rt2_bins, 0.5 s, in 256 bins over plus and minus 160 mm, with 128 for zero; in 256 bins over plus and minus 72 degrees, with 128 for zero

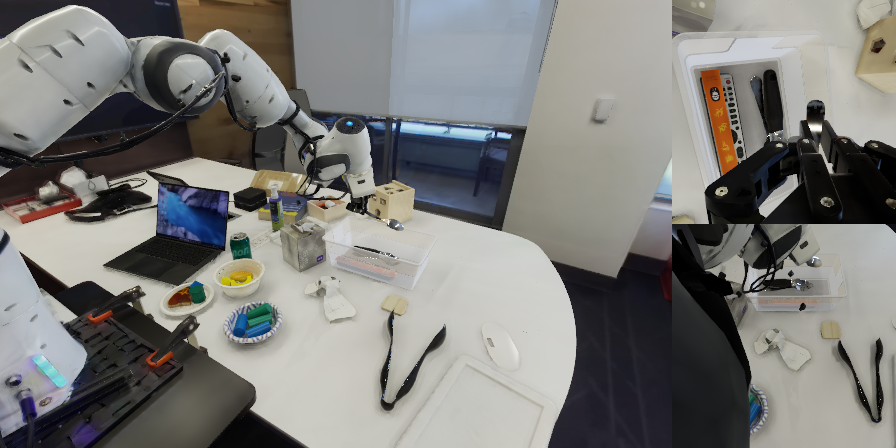R 813 -178 205, 48 14 -86, 87 -12 47, 15. Camera -49 -614 642, 76 47 -45, 52 -85 -2

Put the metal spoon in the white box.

0 130 127 47 129 128 125 255
